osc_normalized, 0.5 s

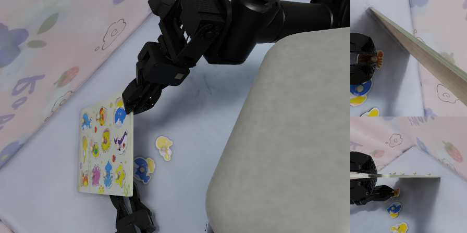R 326 24 243, 9 69 -72, -60 -54 -59, 6. L 276 168 38, 84 -36 -40, -38 -92 3, 12. Camera 168 65 883, 12 -14 -98, -76 -65 0

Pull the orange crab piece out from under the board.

[0.000, 0.000, 0.000, 0.000, 0.000, 0.000, 1.00, -0.252, 0.307, -0.049, 0.073, 0.084, -0.289, 1.00]
